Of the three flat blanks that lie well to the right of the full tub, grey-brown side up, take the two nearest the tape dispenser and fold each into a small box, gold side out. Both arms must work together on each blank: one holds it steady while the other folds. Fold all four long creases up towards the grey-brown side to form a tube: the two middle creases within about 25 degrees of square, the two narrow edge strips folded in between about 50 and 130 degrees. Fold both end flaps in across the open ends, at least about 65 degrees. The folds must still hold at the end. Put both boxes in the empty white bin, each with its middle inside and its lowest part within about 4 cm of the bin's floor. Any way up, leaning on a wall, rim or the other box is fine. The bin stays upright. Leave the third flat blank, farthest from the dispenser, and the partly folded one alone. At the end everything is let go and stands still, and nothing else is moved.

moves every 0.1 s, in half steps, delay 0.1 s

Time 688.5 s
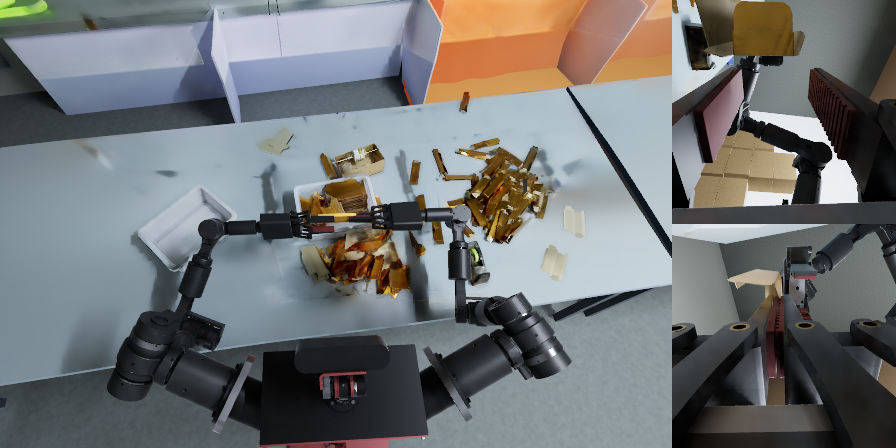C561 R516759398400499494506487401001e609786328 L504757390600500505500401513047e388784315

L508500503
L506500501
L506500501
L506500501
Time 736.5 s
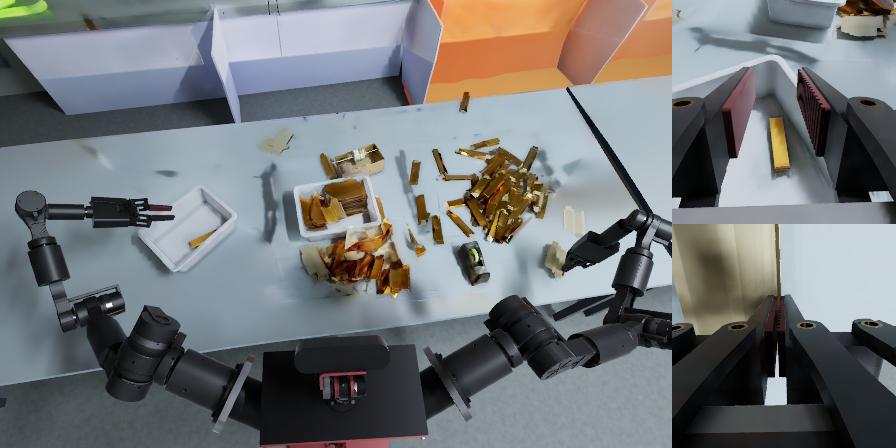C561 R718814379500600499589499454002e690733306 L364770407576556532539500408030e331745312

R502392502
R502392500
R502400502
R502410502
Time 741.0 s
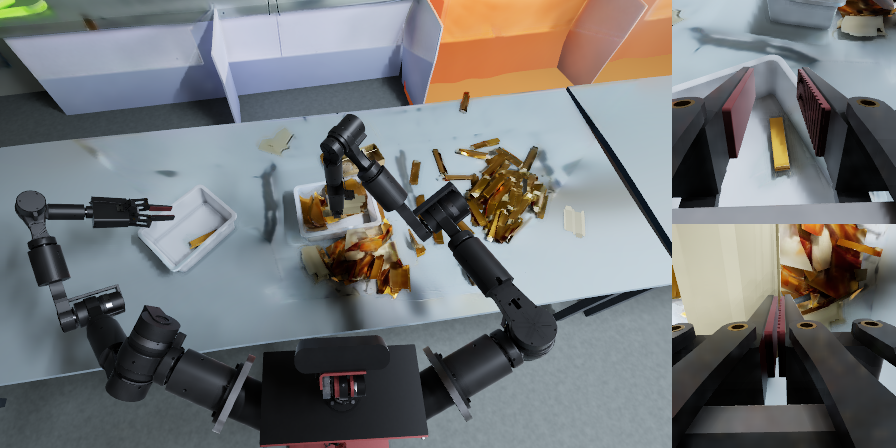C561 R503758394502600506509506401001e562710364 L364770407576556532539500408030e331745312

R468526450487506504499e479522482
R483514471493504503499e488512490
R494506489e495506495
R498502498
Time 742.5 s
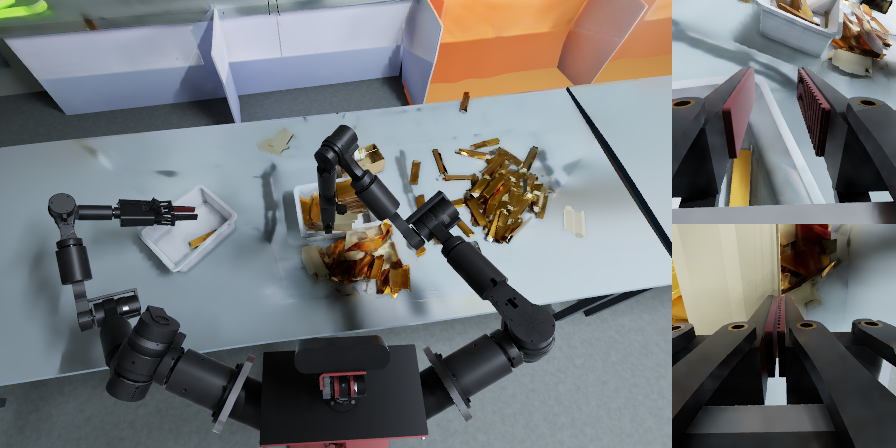C561 R498762388500600501505501400001e559715362 L388778412583548528546470416030e340756315

L647522507464492471500e561556513
L658514501463494469500e565556511
L667506495463496469500e572556508
L669498487459496468500e576554507
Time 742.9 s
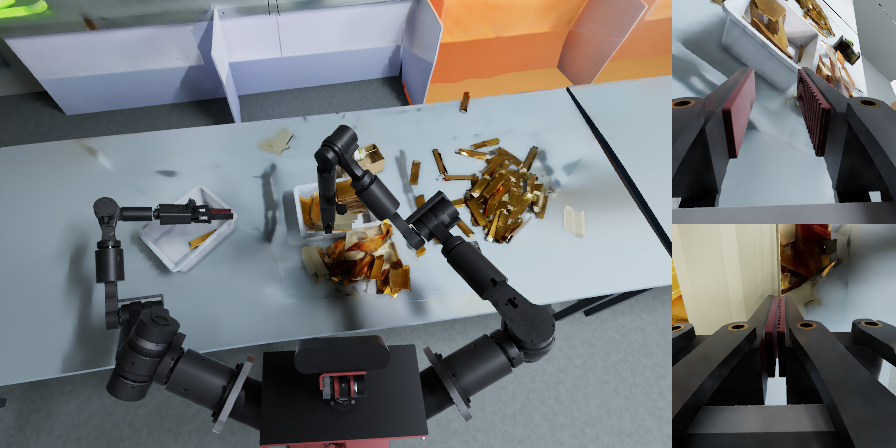C561 R498762388500600501505501400001e559715362 L424781413592534521539434436030e355769318

L670486481459498468500e579550504
L665474474461502469500e577544501
L658466469463502469500e575540499
L646460465462504471500e574536497
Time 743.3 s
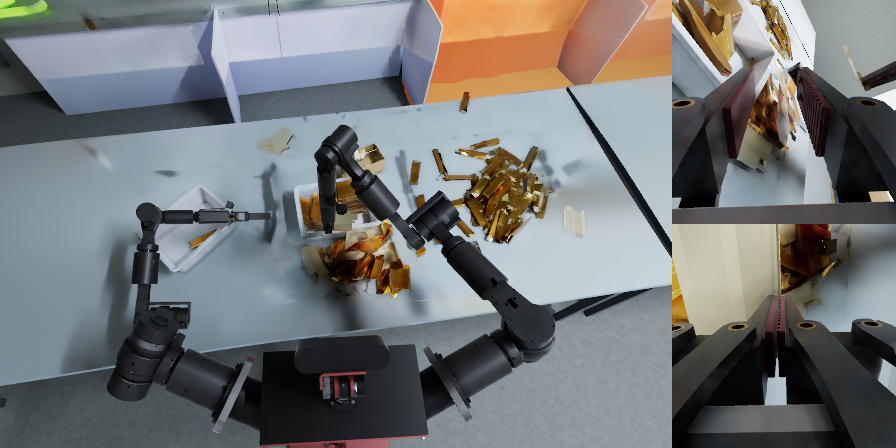C561 R498762388500600501505501400001e559715362 L454776409597519514524413458030e368777318

L633456460464506475500e570528496
L616452462469506478500e562524495
L598456464475506481500e554520493
L577462469478506484500e544514493
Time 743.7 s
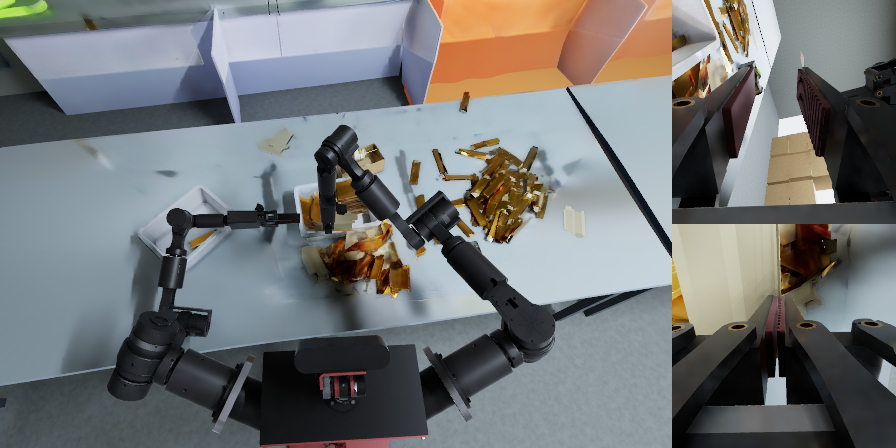C561 R498762388500600501505501400001e559715362 L478767401600506508507402480030e381782317

L555470477484504487500e531510495
L533482485491502492500e519506497
L513494494e508502499
hold
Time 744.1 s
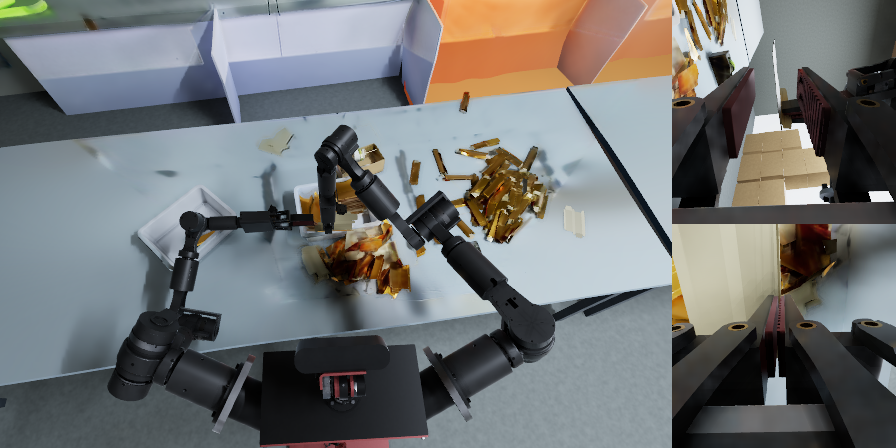C561 R498762388500600501505501400001e559715362 L486763398600500505501401488030e386783316

hold
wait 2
L512500500
L522500500
L518498499
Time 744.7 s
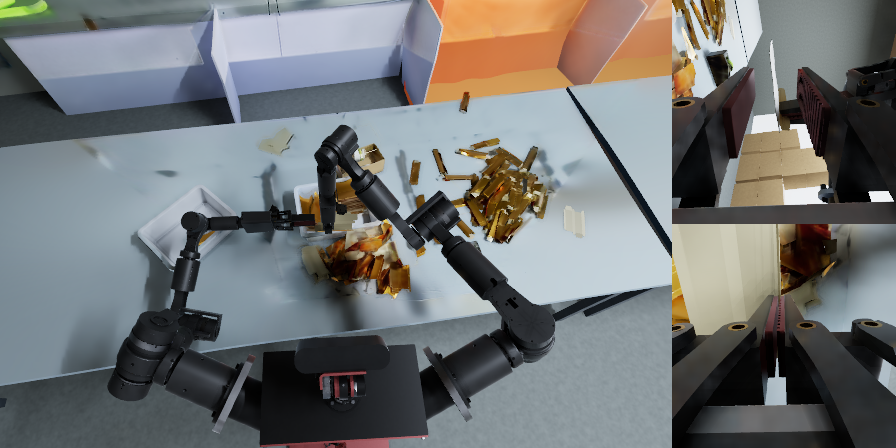C561 R498762388500600501505501400001e559715362 L488763398600500505501401488030e387784316

L516498499
L520500500
L520500500
L518500501
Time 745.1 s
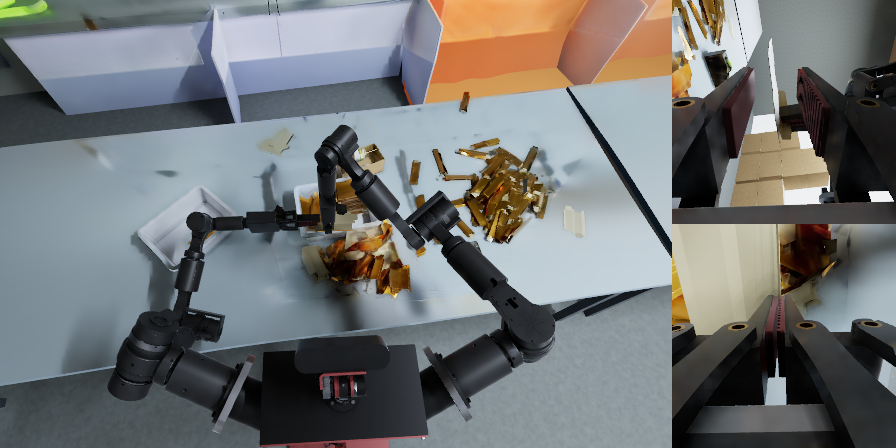C561 R498762388500600501505501400001e559715362 L492763398600500505501401488030e389784317

L516500501
L516500499502500502500
L514500500
L512498500
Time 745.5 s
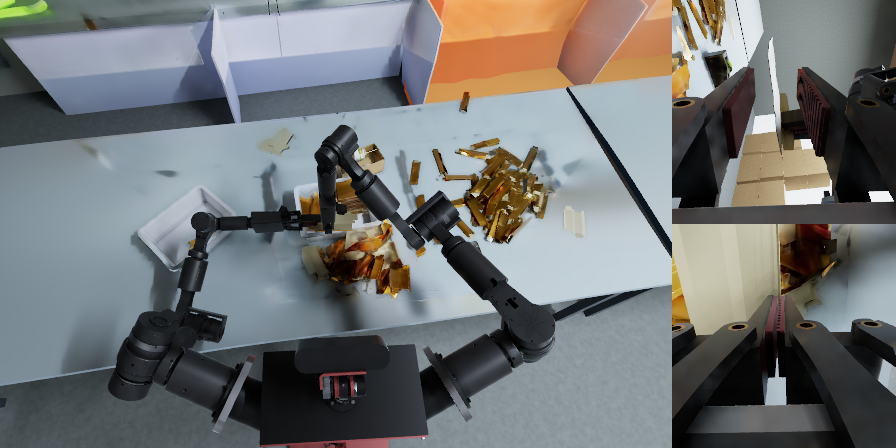C561 R498762388500600501505501400001e559715362 L495763398600501505502401488030e390784317

L510500500
L510500500e493496505
L510500500e491496505
L508502499
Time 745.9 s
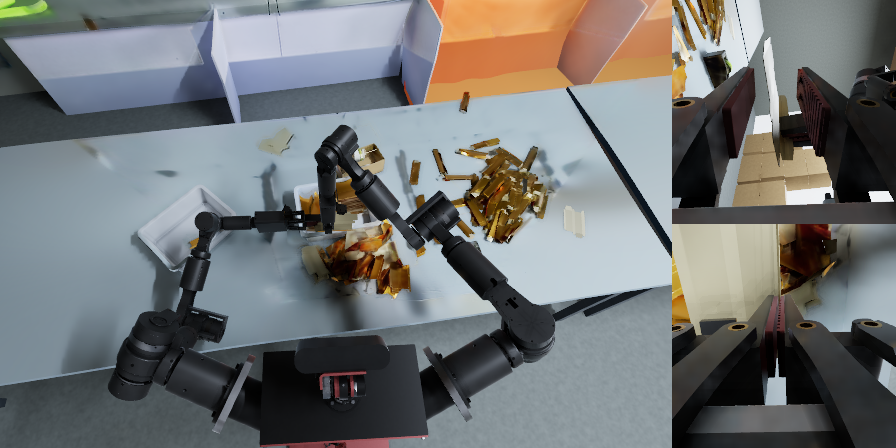C561 R498762388500600501505501400001e559715362 L497762398600501505502401487030e391784318

L506500499
L506500501
L506500501500500500493
L506500501500500500493
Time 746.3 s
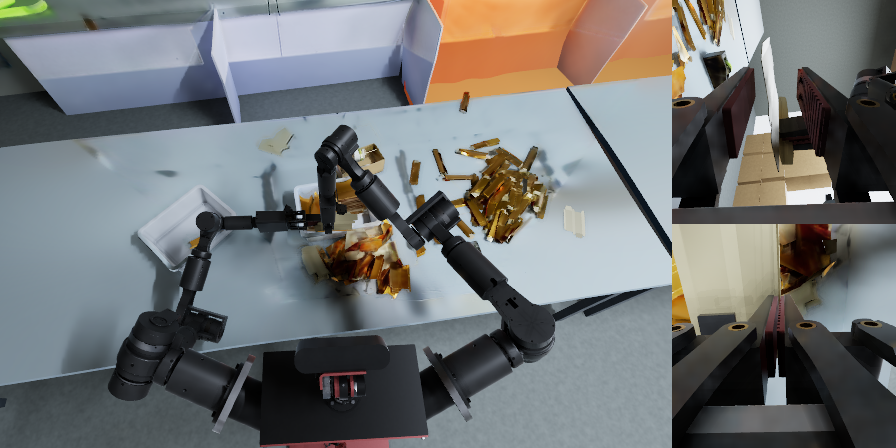C561 R498762388500600501505501400001e559715362 L498762398600501505502401487028e390783318

L506500501500500500495
L506500501
L504500501e491496505
L504500501e489496506
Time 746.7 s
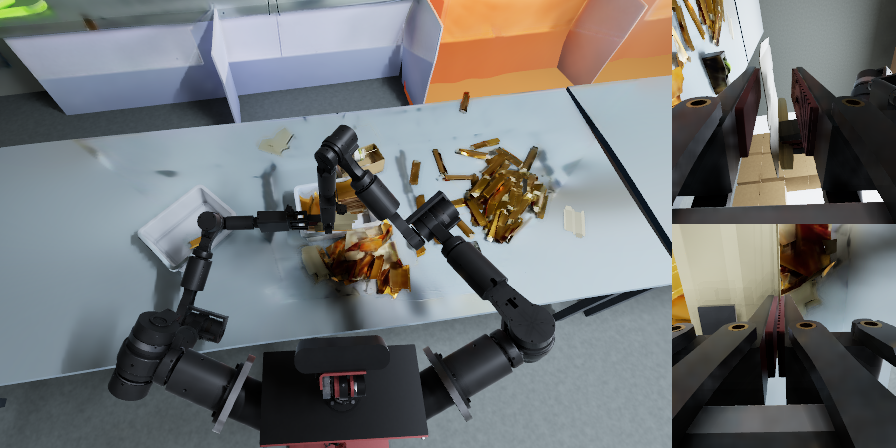C561 R498762388500600501505501400001e559715362 L500762398600501505501401487022e391783318

L504500501
L504500501
hold
L504500503
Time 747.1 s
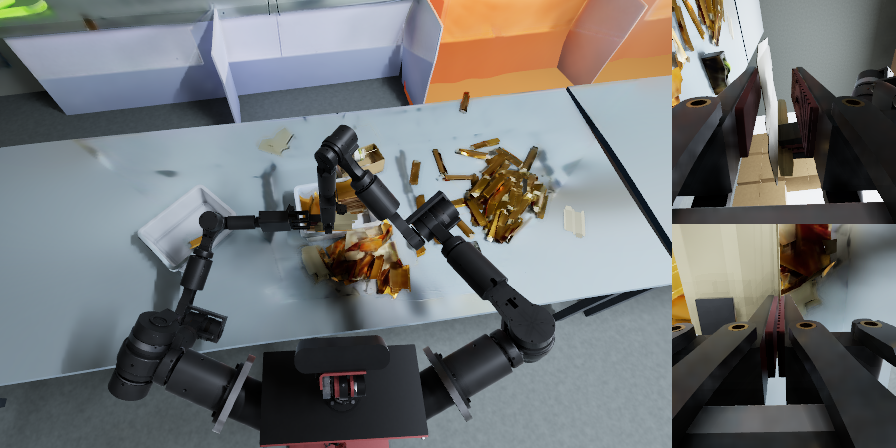C561 R498762388500600501505501400001e559715362 L500762398600501505502401487022e390783319

L503500505
L503500505
hold
hold
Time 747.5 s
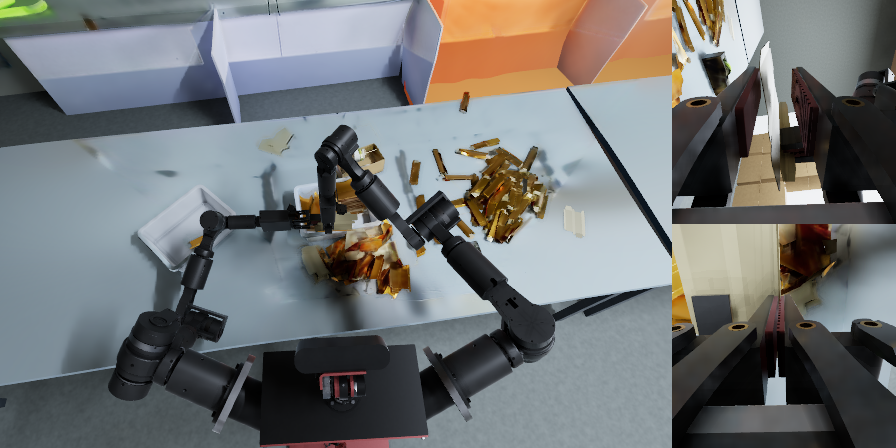C561 R498762388500600501505501400001e559715362 L501762399600501505502401488022e390783319

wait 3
L500498502500500500491
L499500504500500500491
L500500502500502500481
L500500500500500500488
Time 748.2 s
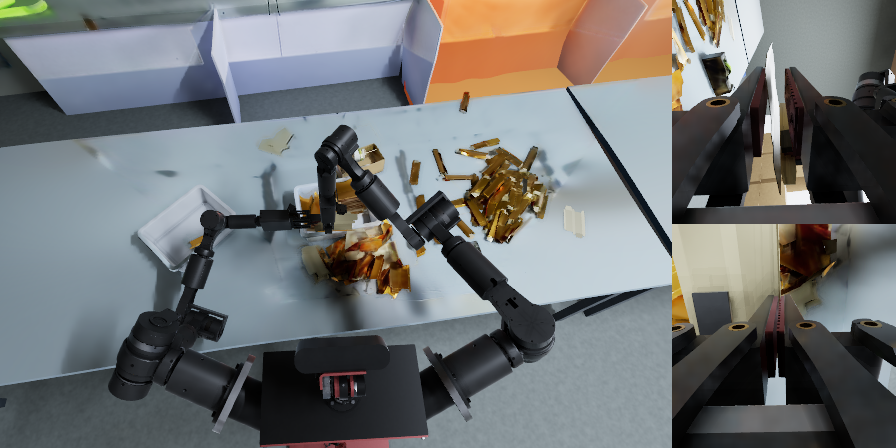C561 R498762388500600501505501400001e559715362 L501763399600501505502401488004e390783320

hold
hold
hold
hold
